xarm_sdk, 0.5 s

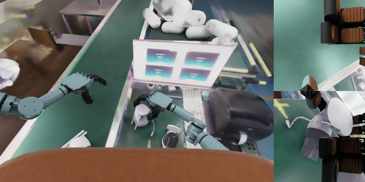R 421 -31 123, -34 34 -88, -85 -50 14, 90, tips -76 -60 117, -100 -163 117, -76 -174 113, -14 -81 61, 6 -92 53. L 473 249 216, -18 -4 -98, 97 -15 -17, 122, tips -79 56 118, -108 192 102, -82 203 99, -12 82 60, 8 91 52. Base. Camera 62 3 775, 62 2 -79, 1 -100 -1
right.set_servo_cartesian([420.7, -30.6, 122.8, 171.2, 27.4, -63.7])
right.set_gripper_position(525)
right.move_thumb(-76.1, -60.3, 117.2)
right.move_index(-100.1, -163.2, 116.7)
right.move_middle(-75.7, -174.5, 113.4)
right.move_ring(-14.1, -81.2, 61.3)
right.move_little(5.5, -91.6, 52.6)
left.set_servo_cartesian([473.3, 248.6, 216.0, -170.3, 3.8, 81.8])
left.set_gripper_position(703)
left.move_thumb(-78.9, 55.8, 118.2)
left.move_index(-107.9, 192.2, 102.5)
left.move_middle(-82.2, 203.0, 99.3)
left.move_ring(-12.1, 82.2, 60.4)
left.move_little(8.3, 91.2, 51.6)
base.move(0.0, 0.0, 0.0)

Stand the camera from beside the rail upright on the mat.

right.set_servo_cartesian([423.5, -29.1, 121.1, 171.2, 27.3, -63.4])
right.set_gripper_position(388)
right.move_thumb(-74.7, -63.2, 115.3)
right.move_index(-94.5, -153.0, 118.5)
right.move_middle(-68.2, -159.4, 115.9)
right.move_ring(-14.1, -81.4, 61.7)
right.move_little(5.5, -91.7, 52.8)
left.set_servo_cartesian([473.2, 248.5, 215.9, -170.2, 3.8, 81.8])
left.set_gripper_position(715)
left.move_index(-107.6, 191.6, 102.8)
left.move_middle(-81.9, 202.4, 99.7)
left.move_ring(-12.1, 82.4, 61.0)
left.move_little(8.3, 91.3, 51.9)
base.move(-0.2, -0.1, 0.0)
